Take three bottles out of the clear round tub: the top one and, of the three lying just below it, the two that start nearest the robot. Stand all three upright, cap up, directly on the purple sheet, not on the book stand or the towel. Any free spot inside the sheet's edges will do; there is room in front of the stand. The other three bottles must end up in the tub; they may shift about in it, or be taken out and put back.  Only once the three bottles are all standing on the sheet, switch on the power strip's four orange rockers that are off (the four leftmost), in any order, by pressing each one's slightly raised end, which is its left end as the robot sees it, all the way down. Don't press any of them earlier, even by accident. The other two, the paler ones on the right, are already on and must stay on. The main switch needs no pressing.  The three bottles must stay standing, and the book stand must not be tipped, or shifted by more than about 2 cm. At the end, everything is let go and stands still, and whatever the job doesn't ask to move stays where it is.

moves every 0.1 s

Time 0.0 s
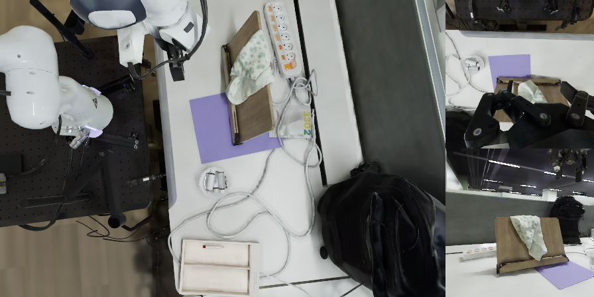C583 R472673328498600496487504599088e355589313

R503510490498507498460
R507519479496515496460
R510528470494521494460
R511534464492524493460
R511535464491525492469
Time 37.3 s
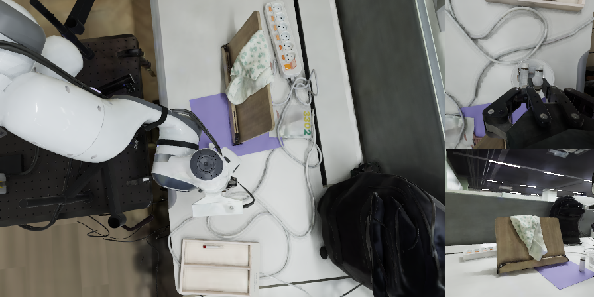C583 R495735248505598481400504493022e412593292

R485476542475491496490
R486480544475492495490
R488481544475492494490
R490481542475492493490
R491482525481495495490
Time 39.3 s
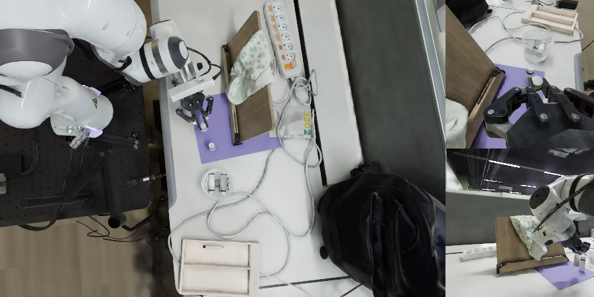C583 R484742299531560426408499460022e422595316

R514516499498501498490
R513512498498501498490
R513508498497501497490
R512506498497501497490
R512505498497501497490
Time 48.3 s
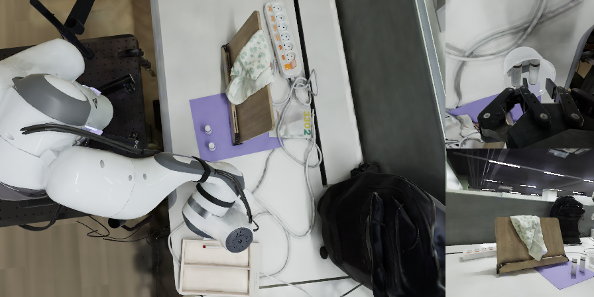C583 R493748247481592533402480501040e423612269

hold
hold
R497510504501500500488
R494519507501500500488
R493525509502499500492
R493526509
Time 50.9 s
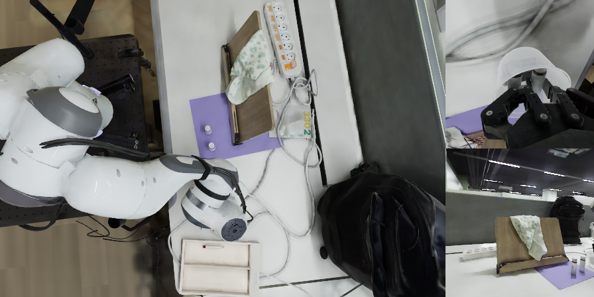C583 R490761252480592535402479499029e425617266

hold
hold
hold
hold
R500500501500500500471
R500500501500500500471
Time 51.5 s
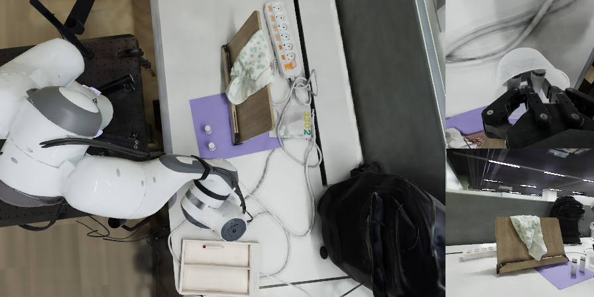C583 R490761252480592535402479499024e425617266

R500500501500501500475
R500499501500501500477
R500499501500501500477
R501499501500501500477
R501499500
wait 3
R501490500
R501480499
R501466499498500499490
R501455500496499498490
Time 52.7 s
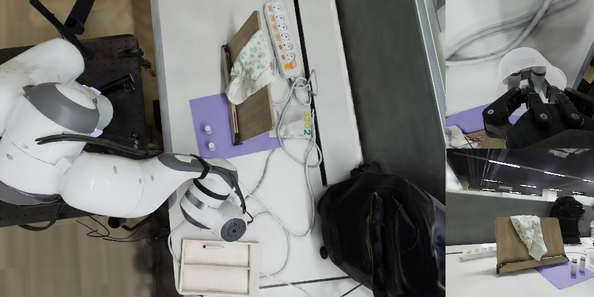C583 R490758251481593533402480499023e424614268

R499450506492498497490
R497450512489497497490
R495460519484495495490
R494470523479494494490
R492478526476493494490
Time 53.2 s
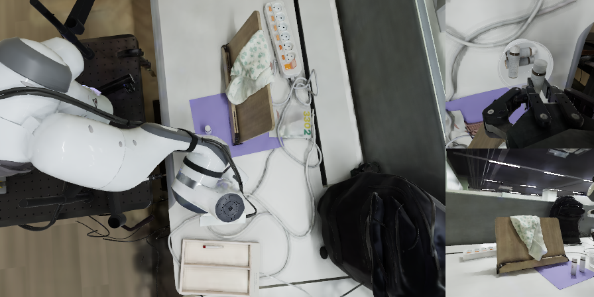C583 R491744254486598515401486496023e419602280

R491482527475493493490
R491484526475494493490
R490484524474494492490
R491485525474494492490
R493486527475494492490
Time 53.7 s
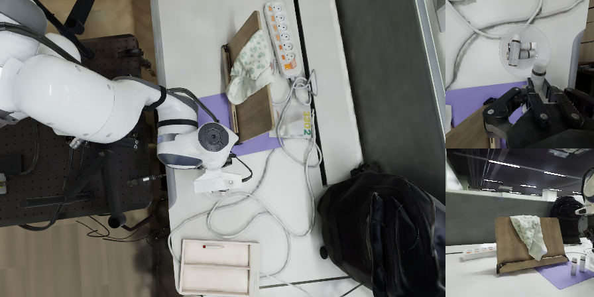C583 R489741265495598482401493489023e414593296

R494487529475494491490
R496488529476494491490
R498488529476494490490
R500488528476495490490
R500487524474495490490
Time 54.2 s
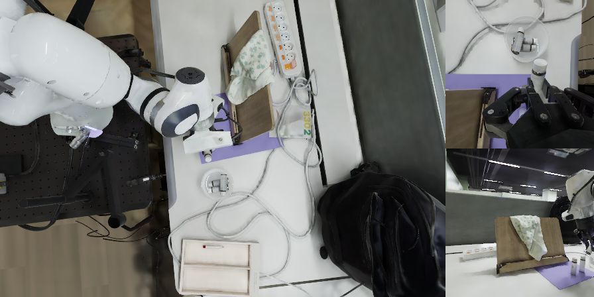C583 R486740278508589455402498480023e412590306

R502485522473495490490
R504484524472495490490
R506484526472494489490
R507486532472494489490
R507490538473493488490
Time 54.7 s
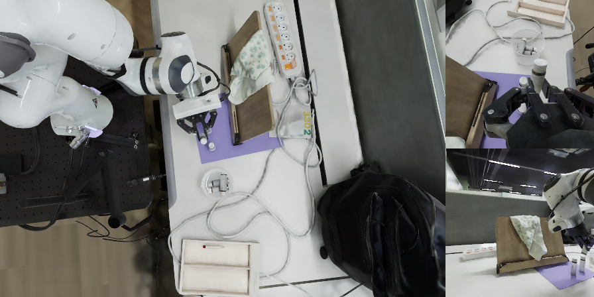C583 R483737289520569430404499472023e414590315

R509495530481495491490
R510499533483495491490
R511501534483496492490
R513502534483496492490
R513510541484496492490
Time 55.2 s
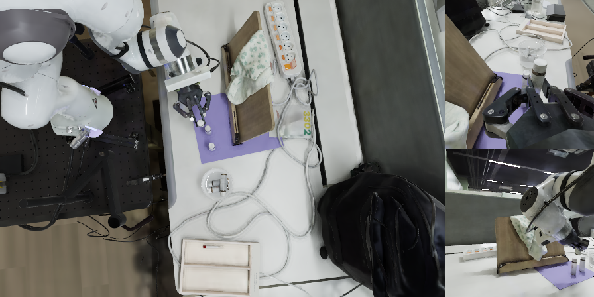C583 R481736301531549419407499464023e422595322

R511517544484496492490
R510517535488498493490
R510529527491500495490
R510537519494501496490
R511535512495502496490
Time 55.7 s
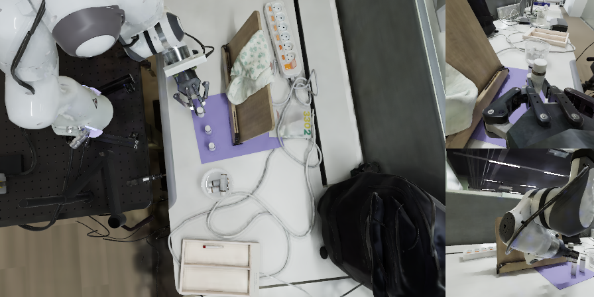C583 R481743311536538415408498460023e436606330

R512537508496502496490
R513534506497501496490
R514531505498501496490
R514526505498501496490
R514517505498500496490
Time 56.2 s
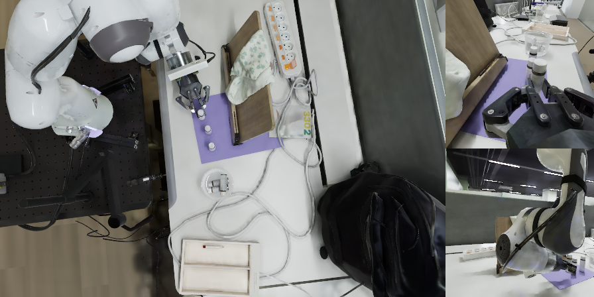C583 R481754312535537414408497461023e445616332

R513514506499500496490
R513512506499500495490
R512511506499500495490
R512511505498500496490
R512512505498500496490
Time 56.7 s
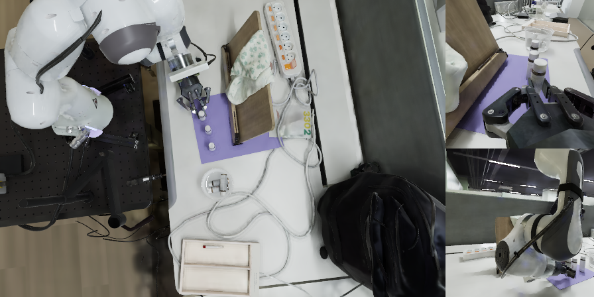C583 R481758312535537414408497462023e448620333

R512512505498500496490
R512510505498499496490
R512507505499499496490
R512504505499500495490
R512502504499500495490
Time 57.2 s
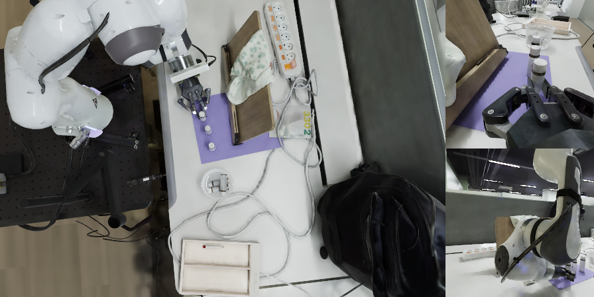C583 R481761312535537414408497462023e449623334

R512501504499500495490
R511501504498500496490
R509502504498500497490
R505503504
R502502502
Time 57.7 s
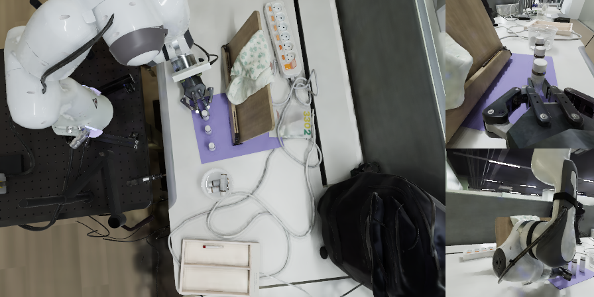C583 R484761313536534413408500462023e450625334

hold
hold
hold
hold
R500500500501500500517
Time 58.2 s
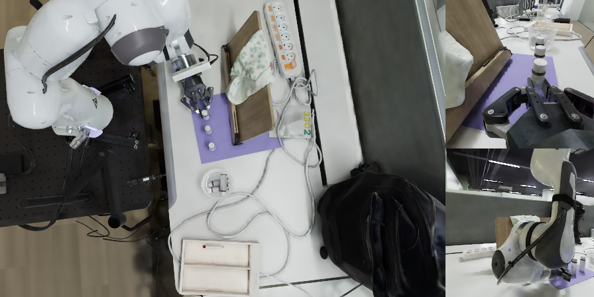C583 R484761313536533413408500462023e451625335

R500500500501500500517
R500500500501500500517
R499500500501500500510
hold
hold
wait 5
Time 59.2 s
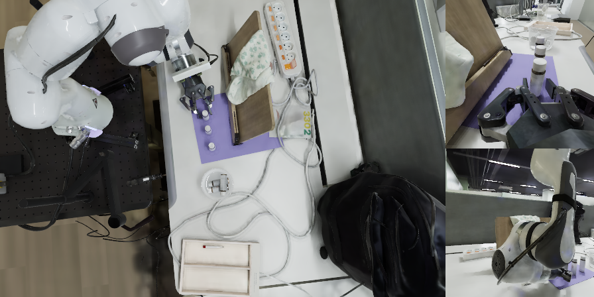C583 R484762313536534413408501462040e450624334

R498484504507500503500
R497468509514500506500
R498454519518499508500
R499443525519498510500
R497444531516496510500
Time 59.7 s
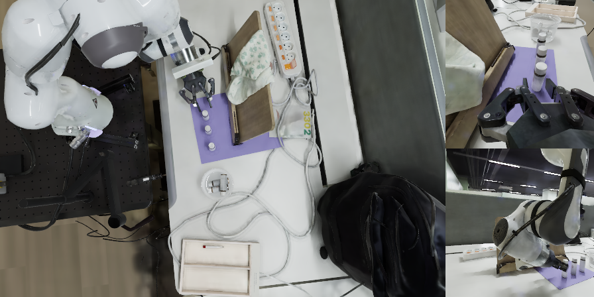C583 R484754320533553422407502462040e442611328

R496451536514495509500
R494463532510495507500
R494474536508495507500
R495481539508495507500
R497485542508495507500
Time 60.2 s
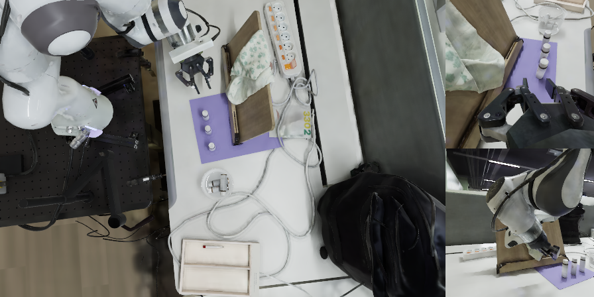C583 R483743334534566433410503457040e427598327

R499487545507495507500
R501487547507495507500
R502488550507495507500
R503490539505496506500
R504491540504496505500
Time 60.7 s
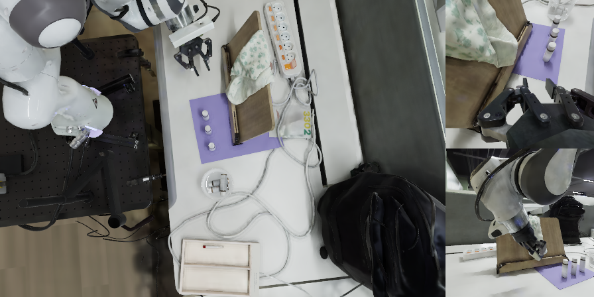C583 R483740350534574441412503453040e423596328

R504492543505495505500
R505492550506495506500
R504493540504496506500
R506494542505496506500
R507496545505495506500
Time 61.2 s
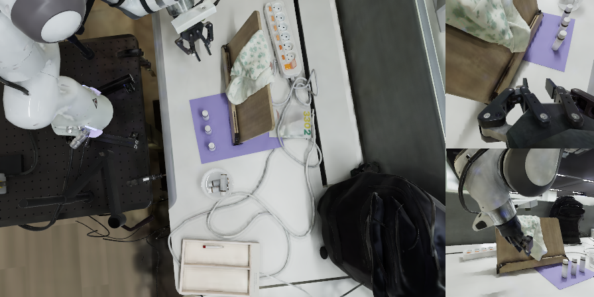C583 R484738363535578448415504448040e422596330

R509497551507495507500
R507500541505496507500
R509502542505496507500
R511503545505496507500
R513504552506495508500
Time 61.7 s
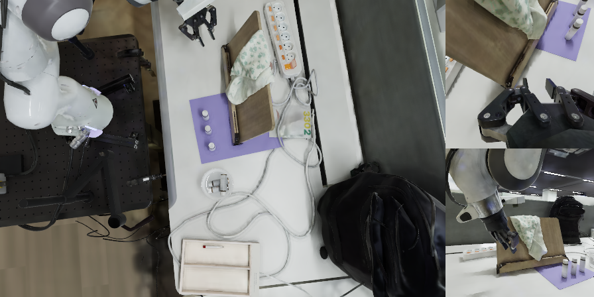C583 R488736377535583456417505444040e424597331

R509504542505496507500
R511505543505496508500
R513506545506496508500
R517506551507496508500
R513506541505497507500
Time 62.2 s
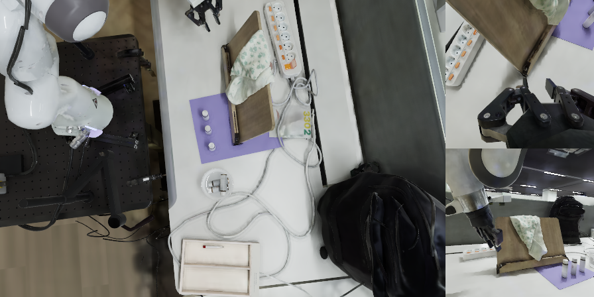C583 R492736391534587464420507441040e429601333

R516508541505496508500
R519509543505495508500
R523509546506495508500
R528511547506495508500
R532513546507495508500
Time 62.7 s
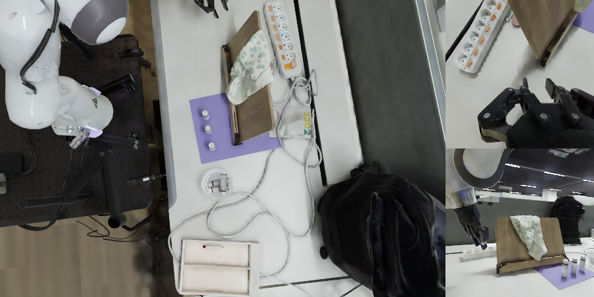C583 R500736404532591473423508437040e436607335

R534515544506495508500
R538518539506495508500
R541520536505496508500
R543521533505496508500
R545523529505496507500
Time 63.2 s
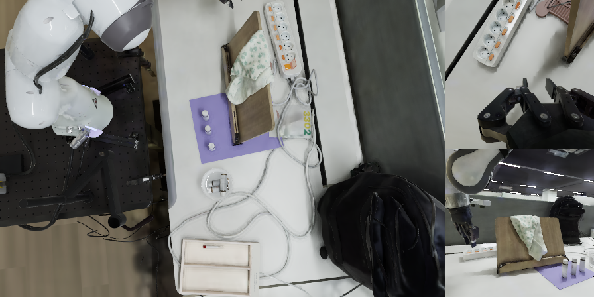C583 R514738415529594481425510434040e444617337

R547524526504496506500
R546524524503497506500
R546525521502497506500
R546525518501498505500
R543525514500498505500
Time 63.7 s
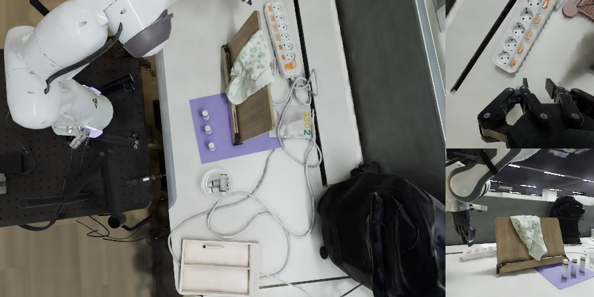C583 R531743420527595487427512433040e451629340

R531522510499498504500
R526520507498499504500
R522518505498499504500
R520517503497499504500
R518516502497499504500
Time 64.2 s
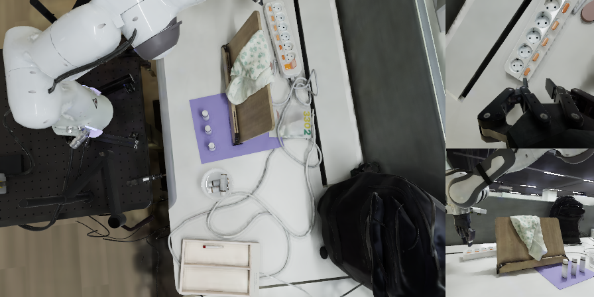C583 R541746422527595489428513432040e454638343

R514516501497499504500
R511515501497499504500
R509515501497500504500
R508514500497500504500
R508514500497499504500
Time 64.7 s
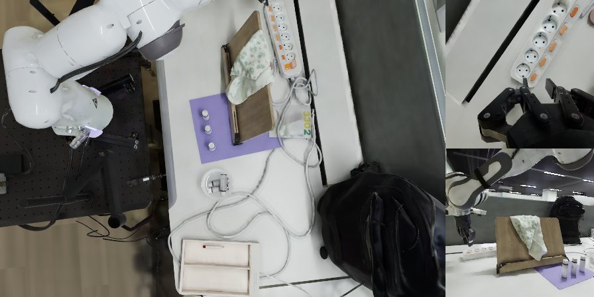C583 R546747423528595489427513432040e455643345

R506514500497499504500
R503514499497499504500
R500513499497499505500
R498512499497499505500
R497511499497499504500
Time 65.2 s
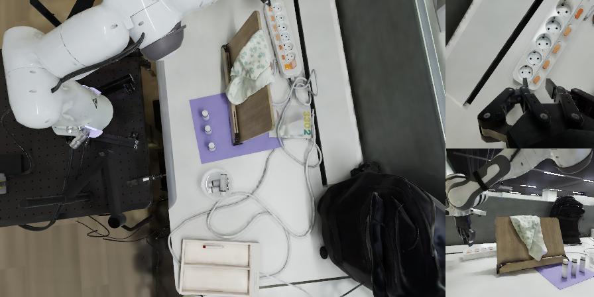C583 R548748423527596489428512432040e455645346

R497511498497499504500
R498509499497500503500
R499506499
R501503500
hold
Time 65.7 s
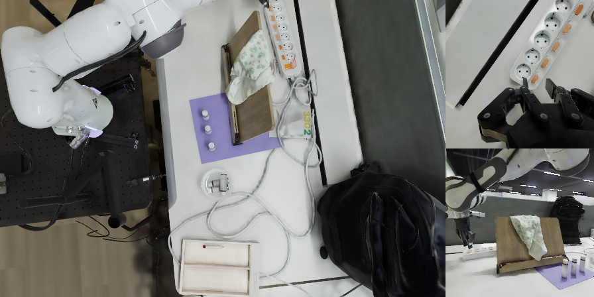C583 R547751423524596486427508432040e455648348

hold
R500499498
hold
hold
hold
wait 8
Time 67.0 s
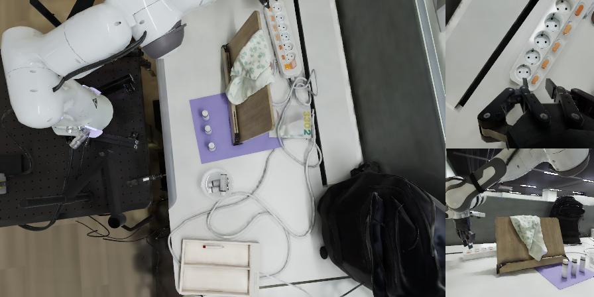C583 R547751423524596486427508432040e455648348

hold
R500498500
R500497501
R500498501
hold
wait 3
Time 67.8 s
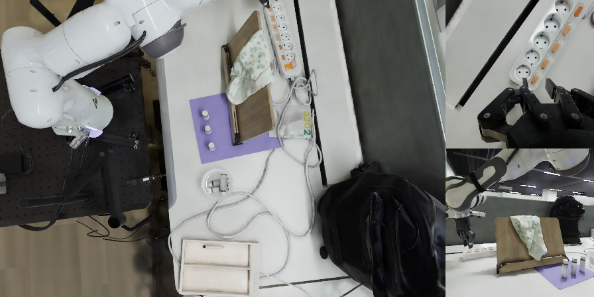C583 R547751422524596486428508432040e455648348

R502504503501500500460
R504507506501500500460
R504511506501500500463
R504516507501500500473
R504520507501500500483
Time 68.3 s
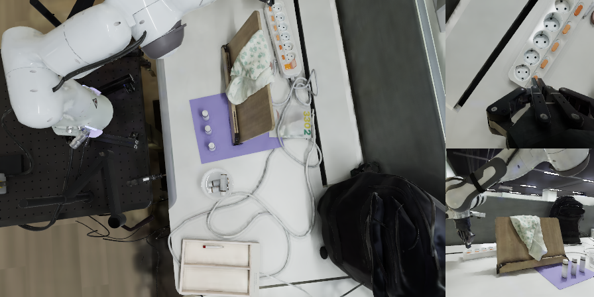C583 R546752422523596486427507432004e455648348

R505522507501500499492
R507523507
R508522507
R508522507
R507521507
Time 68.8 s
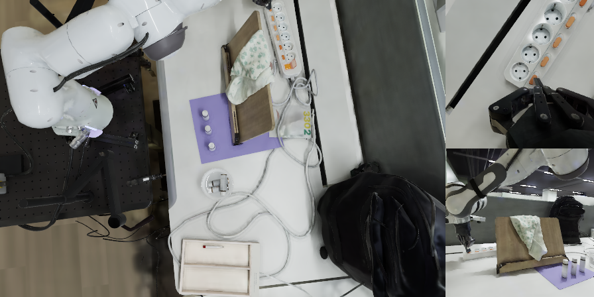C583 R545758422522596486428507431000e456651349

R507521507
R507520507
R509502507
R512485507
R512482504
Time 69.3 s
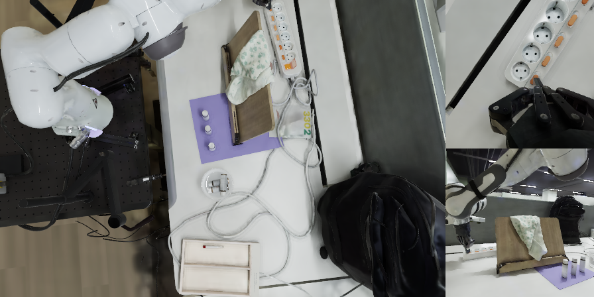C583 R546757423523596486428508431000e455651349

R510480501500501499500
R508486488497500502500
R508493474495500504500
R507501470494500504500
R507506472495499504500
